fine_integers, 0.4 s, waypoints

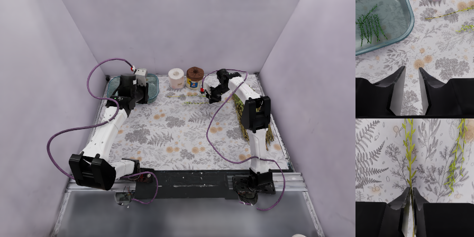R 477 -91 46, 3 55 -83, 99 10 10, 5. L 348 271 230, 81 -10 -58, -13 -99 0, 22. Camera -145 41 850, 51 7 -86, 9 -100 -3
47652,-9103,4621,-17905,-20351,-6429,479,34834,27126,22953,27351,-1796,14183,2237

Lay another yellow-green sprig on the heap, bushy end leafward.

44488,-18490,13939,-24229,-13807,-8778,0,34832,27131,22961,27369,-1768,14170,2292
